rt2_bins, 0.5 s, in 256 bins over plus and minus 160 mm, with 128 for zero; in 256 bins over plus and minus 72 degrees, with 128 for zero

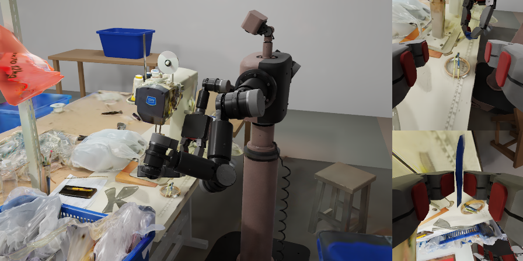R 303 155 30, 2 52 -85, -91 36 20, 13. L 289 385 131, 29 -85 -43, -95 -31 -2, 106. Camera -372 1719 847, 35 -87 -34, -93 -37 0

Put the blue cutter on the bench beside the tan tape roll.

0 128 135 123 128 128 128 224 128 128 128 128 128 128 0
